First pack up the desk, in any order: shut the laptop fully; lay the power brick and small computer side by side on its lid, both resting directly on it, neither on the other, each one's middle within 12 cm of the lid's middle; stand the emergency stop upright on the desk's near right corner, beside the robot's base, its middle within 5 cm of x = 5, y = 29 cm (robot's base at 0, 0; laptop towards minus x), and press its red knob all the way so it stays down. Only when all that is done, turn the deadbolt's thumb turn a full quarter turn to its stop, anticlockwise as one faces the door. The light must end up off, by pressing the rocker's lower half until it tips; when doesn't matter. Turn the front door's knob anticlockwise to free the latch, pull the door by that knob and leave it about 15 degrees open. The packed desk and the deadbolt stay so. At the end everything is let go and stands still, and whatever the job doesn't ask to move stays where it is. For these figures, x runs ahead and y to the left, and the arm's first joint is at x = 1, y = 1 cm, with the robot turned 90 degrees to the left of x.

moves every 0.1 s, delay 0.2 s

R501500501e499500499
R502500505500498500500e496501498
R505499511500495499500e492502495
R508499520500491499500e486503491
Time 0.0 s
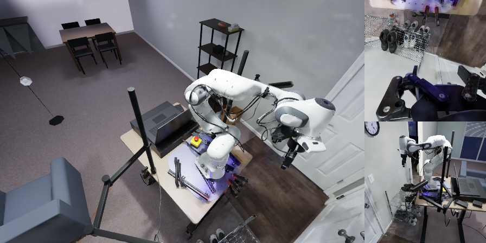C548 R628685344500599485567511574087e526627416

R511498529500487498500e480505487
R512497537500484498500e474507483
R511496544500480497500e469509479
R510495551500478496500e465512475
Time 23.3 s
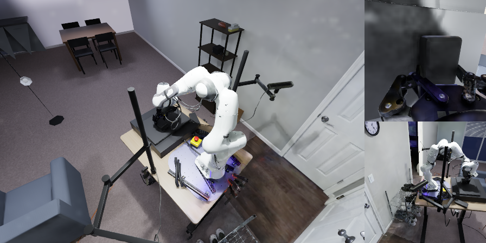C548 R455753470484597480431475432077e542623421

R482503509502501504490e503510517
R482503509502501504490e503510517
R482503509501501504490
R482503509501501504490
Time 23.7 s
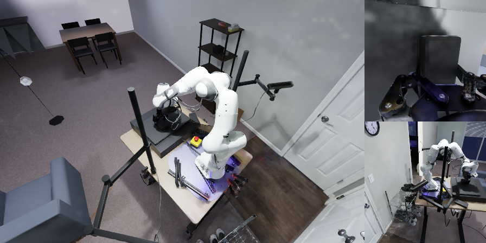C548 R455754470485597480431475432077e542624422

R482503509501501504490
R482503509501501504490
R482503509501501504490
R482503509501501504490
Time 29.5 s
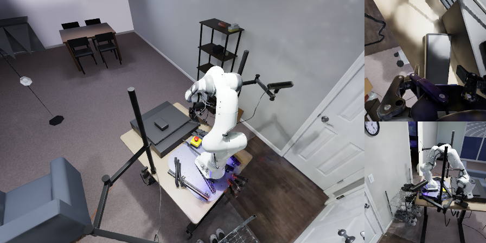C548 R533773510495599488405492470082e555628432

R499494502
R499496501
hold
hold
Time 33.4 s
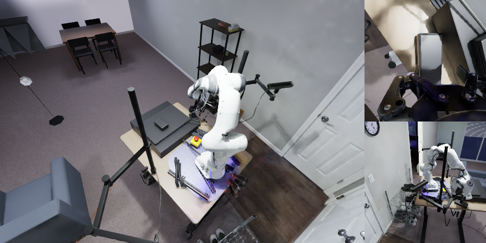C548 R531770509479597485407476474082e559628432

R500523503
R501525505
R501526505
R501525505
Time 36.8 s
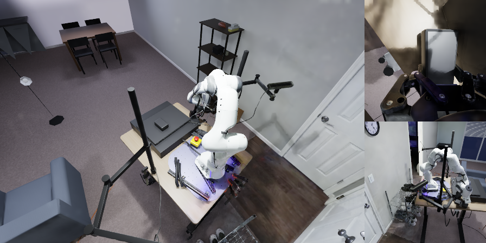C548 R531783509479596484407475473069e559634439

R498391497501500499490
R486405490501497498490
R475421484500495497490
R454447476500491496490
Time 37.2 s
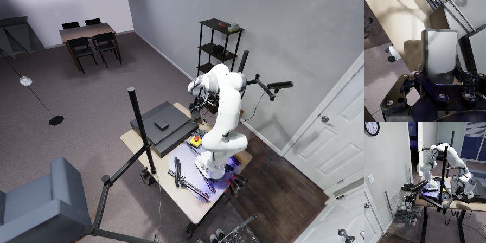C548 R529760511478596484408474470069e559625428

R440466471500487495490
R430481468501484494490
R427488467501483494490
R428489468501483494490
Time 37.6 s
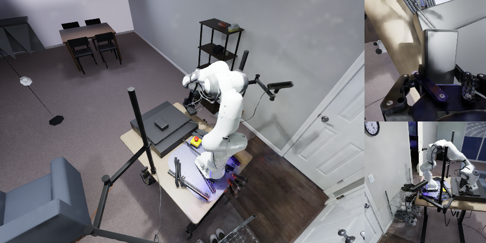C548 R514745505479596482413473459069e556620419

R430489472502483494490
R438492479502484494490
R445495486502486494490
R461507496502491495490
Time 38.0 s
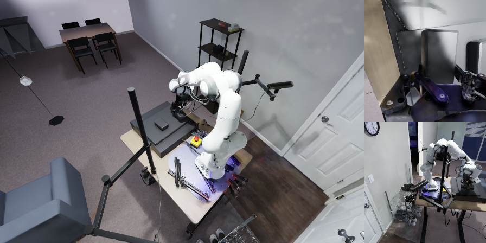C548 R489744493484596479423475442069e550620417

R474518502502494496490e496515526
R489524509502498496490e501516528
R497526513502501497490
R501518515501502498490
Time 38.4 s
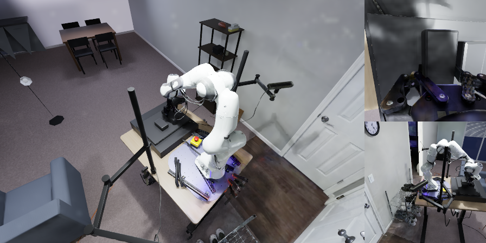C548 R476748486489597478430477432069e545622420

R502510516502503498490
R500502514502502498490
R500501513503502497490
R500501511503502497490
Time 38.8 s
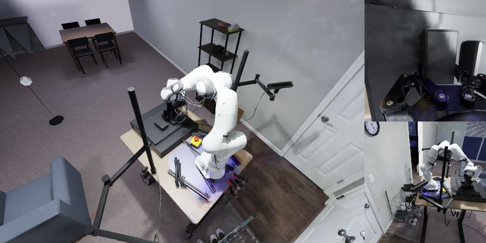C548 R475756487489597477431476432069e545626426

R500501511503502497490e505505508
R500501511503502497490e505505508
R500501511502502497490
R501501511502502498490
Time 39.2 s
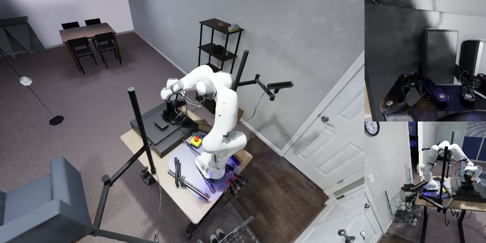C548 R475756487490597477431477432069e545626426

R501501511502502498490
R501501510502502498490
R501501508
R501501505
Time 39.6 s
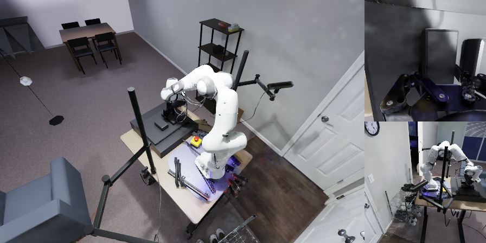C548 R475756488491597478430478432069e546626427

R501502502
R502501500
R502501499
R502501498
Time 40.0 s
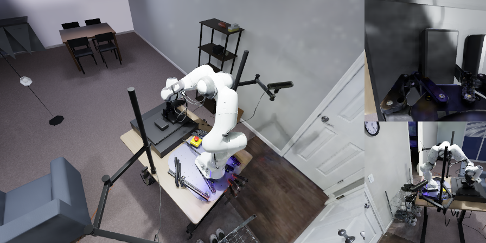C548 R475756490491597479429479433069e547627428

R502501498
R502501498
R502501498
R502501498
R502501498
R502501498
R502500498500500500518
R502498498500500500518
R502483498500500500518
R501468498500500500515
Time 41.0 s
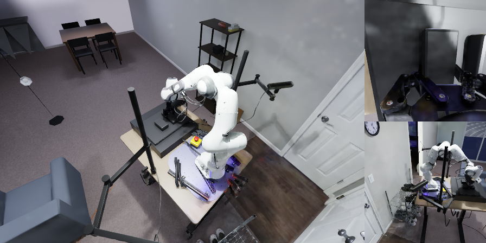C548 R475756490491597479429479433071e547627428

R504453494500499499500
R507441488499499498500
R519446475499497496500
R528457464499496494500
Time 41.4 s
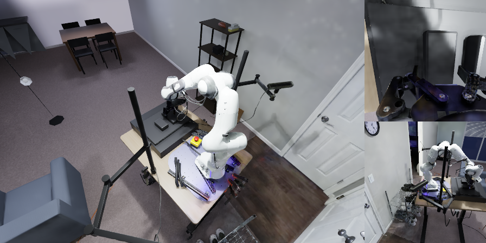C548 R476752491492598480429480432087e548625426

R543474448498495492500
R555487436498493490500
R564493429498491489500
R568495427498490488500
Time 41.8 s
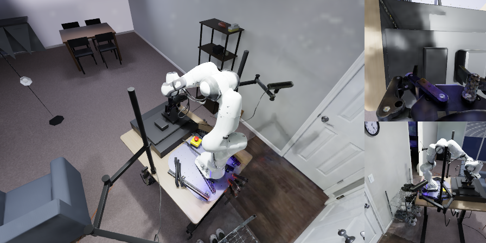C548 R485743484501598478430485431087e549619416

R570495428499489487500
R571495429500489487500
R568504435500489488500
R564512440500490490500
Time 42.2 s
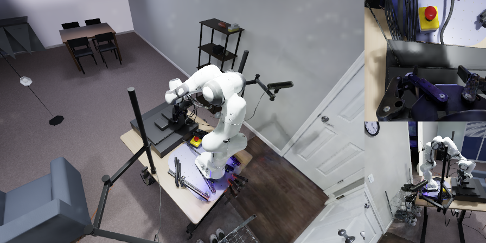C548 R503745464516596475433492426087e551614402

R553525452501492493500
R542536462501493496500
R528536474501495499500
R519533483501497500500
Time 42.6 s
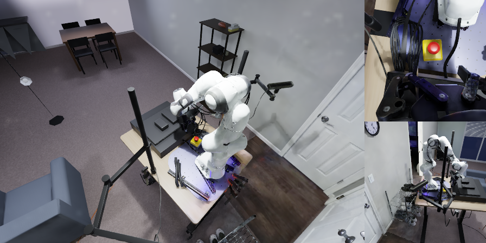C548 R521752448529593476438499421087e552611390

R509520492
R502510497
R498503500
R497499501
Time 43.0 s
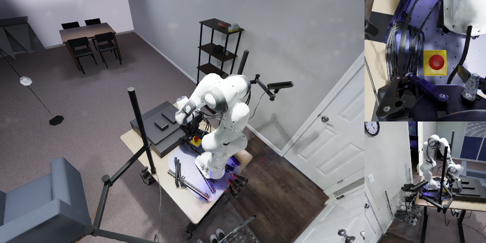C548 R528761442532592478442501419087e552611391

R497498502
R497498501
R498498501
R498498501
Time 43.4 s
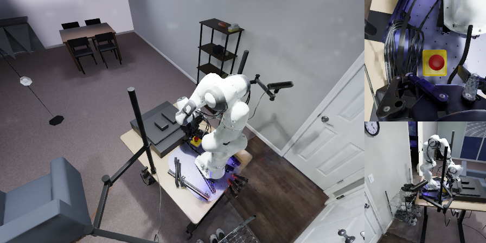C548 R528762442531592478442500419087e552611392

R499498501
R499498500
hold
hold
hold
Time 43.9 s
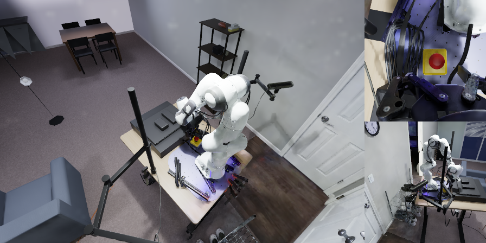C548 R527762443531593478442501419087e552611392

hold
hold
hold
hold
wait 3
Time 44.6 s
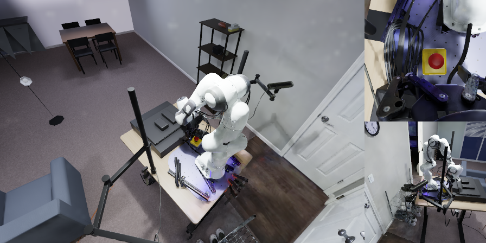C548 R527762442530593478441500419087e552611392

R501501500
R501504500499498500500
R503509499
R504514499
R506519497
R507524496
R508529496
R507531495
R507532495
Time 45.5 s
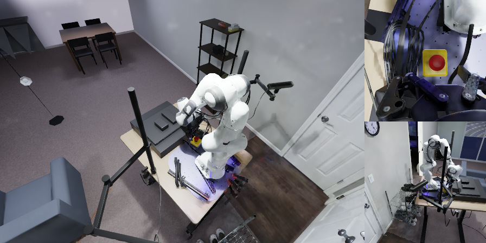C548 R528764442531593478441500419087e552612393

R506531495
R505527496
R504524496
R503519497
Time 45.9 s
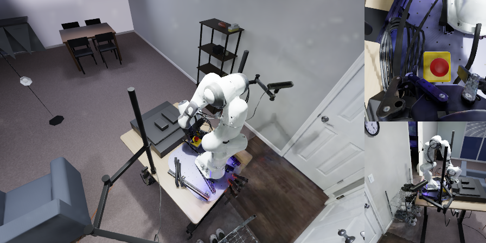C548 R530769441531593478442501419087e552613399

R502515498
R501512499
R501511499
R501510498
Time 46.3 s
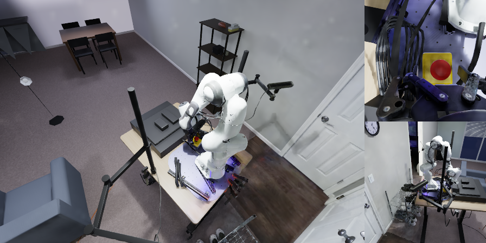C548 R531772440531592478442500419087e552614403

R501508498
R500505498
hold
hold
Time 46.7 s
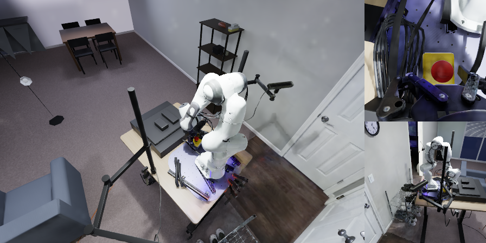C548 R531775440531593478442499418087e552614406

R500497502
R500497502
R500497502
R500497502
R500497502
R500497502
R500497502
R500497501
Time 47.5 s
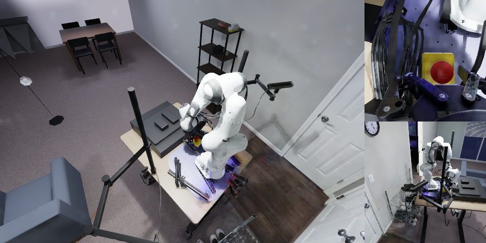C548 R531775440530593477442499419087e552615407

R501498500
R501498500
R501498499
R501498499
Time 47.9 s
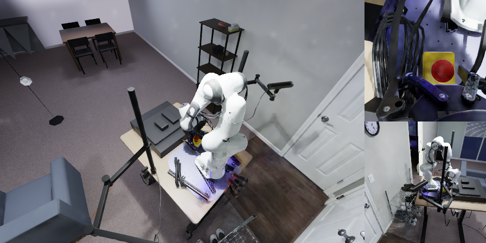C548 R531775440530593478442499419087e552615406

R501499498
R501499498
R501500498
R500500498
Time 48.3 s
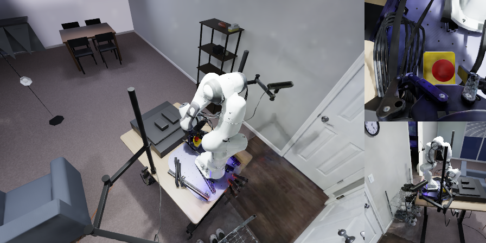C548 R531775441530593478442500418087e552615406

hold
hold
R500500499500500500460
R500500499500500500460
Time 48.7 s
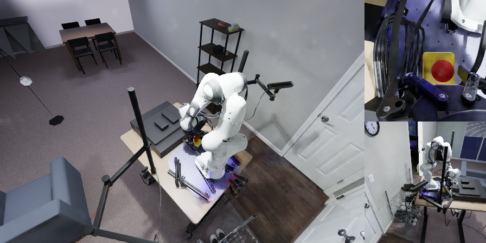C548 R531774440531593478442500418087e552614406

R500500499500500500460
R500500499500500501460
R501501499500501501460
R500500500500501501460
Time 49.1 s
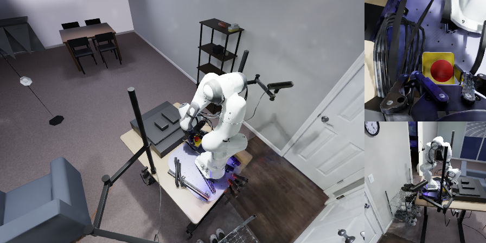C548 R531774440531592478443500418069e552614406

R500500500500501501460
hold
hold
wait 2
R500482501
